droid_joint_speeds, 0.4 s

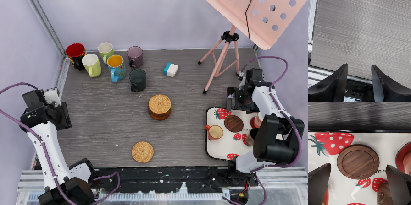R joints -12 86 59 -44 -1 -3, 288 -360 75, 31 -5 -95, -13 -99 1, 85. L joints 29 55 58 -64 7 12, 179 391 176, 48 13 -87, 27 -96 0, 38. Camera -172 10 951, 50 2 -86, -1 -100 -2

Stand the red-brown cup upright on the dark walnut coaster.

[0.54, -0.56, -0.24, -0.49, 0.02, 0.06, 0.22, 0.00, 0.00, 0.00, 0.00, 0.00, 0.00, 0.56]
